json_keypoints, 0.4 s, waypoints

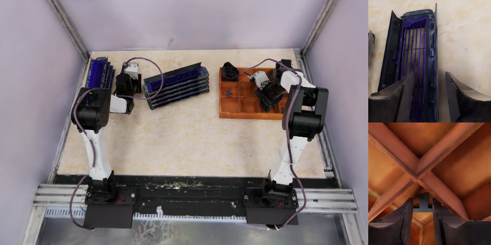R 404 -344 24, 23 24 -94, 69 -72 -1, 26. L 548 284 33, 95 5 -31, -1 -98 -17, 43. Camera -184 -40 956, 48 6 -88, 3 -100 -6
{"right": {"points": [376.8, -372.1, 137.4, 388.2, -327.0, 24.4, 420.1, -360.3, 23.8]}, "left": {"points": [434.5, 278.2, 70.2, 548.1, 252.9, 27.2, 548.5, 315.0, 38.1]}}

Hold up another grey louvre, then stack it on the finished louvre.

{"right": {"points": [377.0, -372.1, 137.7, 388.3, -327.1, 24.7, 420.2, -360.3, 24.0]}, "left": {"points": [434.2, 277.4, 61.5, 547.9, 251.7, 19.0, 548.4, 314.3, 29.9]}}
